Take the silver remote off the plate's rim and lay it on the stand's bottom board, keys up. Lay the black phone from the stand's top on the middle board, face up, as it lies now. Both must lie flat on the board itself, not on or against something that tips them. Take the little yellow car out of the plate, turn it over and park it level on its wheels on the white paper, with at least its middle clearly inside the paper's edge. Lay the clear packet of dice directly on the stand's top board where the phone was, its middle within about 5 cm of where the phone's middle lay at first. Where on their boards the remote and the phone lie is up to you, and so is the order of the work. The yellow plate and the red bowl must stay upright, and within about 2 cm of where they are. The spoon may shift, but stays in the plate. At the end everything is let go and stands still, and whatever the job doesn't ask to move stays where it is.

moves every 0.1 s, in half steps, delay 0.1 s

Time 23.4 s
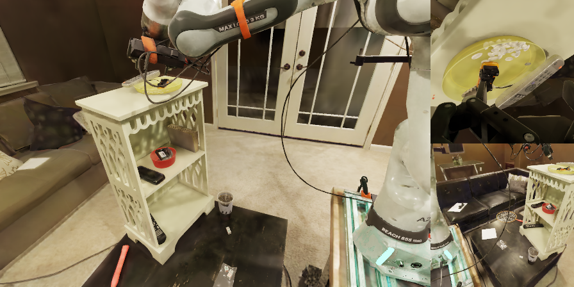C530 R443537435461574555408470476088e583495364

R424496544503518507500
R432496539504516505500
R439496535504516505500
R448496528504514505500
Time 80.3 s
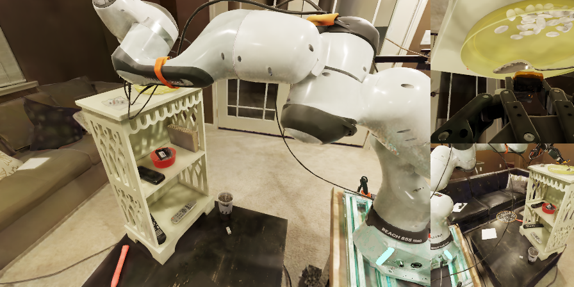C530 R448542451504563578400498507032e549525344

hold
hold
hold
hold
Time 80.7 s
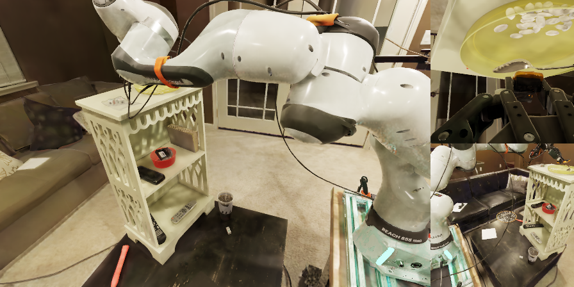C530 R448542451504563578400498507032e549525344

hold
hold
hold
R525500480493502503490
R550500463488502504490
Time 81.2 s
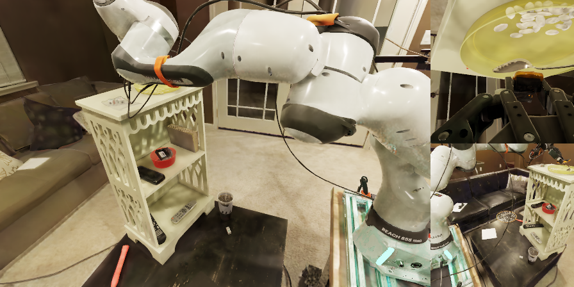C530 R448541451504563577400497507032e549525343

R574500445481504507490
R569504445480502509490
R574510441476500511490
R578516441475500513490
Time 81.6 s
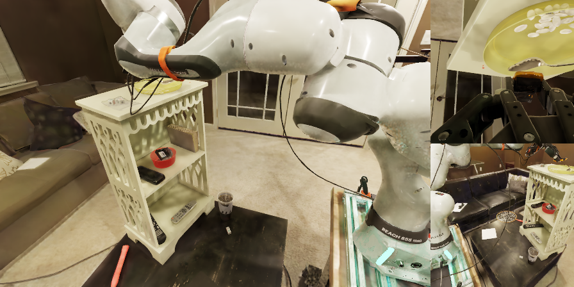C530 R455539446505566575401496510032e554520337

R585518438474500511490
R569522449478498512490
R569528445476498511490
R570532443475498513490
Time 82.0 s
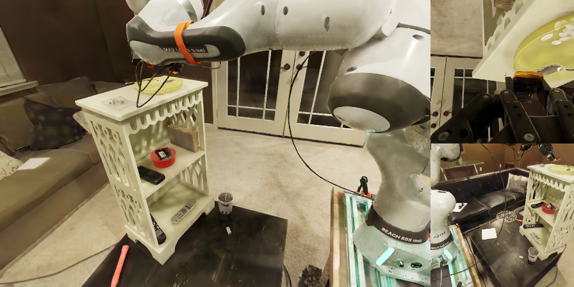C530 R466537438504573568401493512032e563511328

R576532437475500513490
R560532448478500512490
R554544442477500514490e596436491
R552556438473502516490e596440495
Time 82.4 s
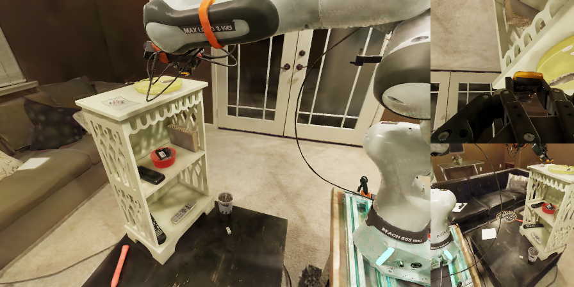C530 R476538430501580560401491514032e574504322

R556564431472504518490
R542558442477502514490
R532570440476502515490
R521582438475504517490
